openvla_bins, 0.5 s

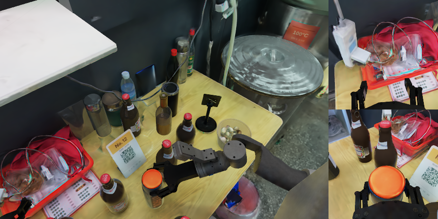R -35 216 630, -92 34 17, -17 -76 63, 63. L -407 262 549, -41 -16 90, 86 -41 32, 72. Camera 798, 0 -64 -77

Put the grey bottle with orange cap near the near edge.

128 117 115 128 128 128 151 128 128 128 128 128 128 255
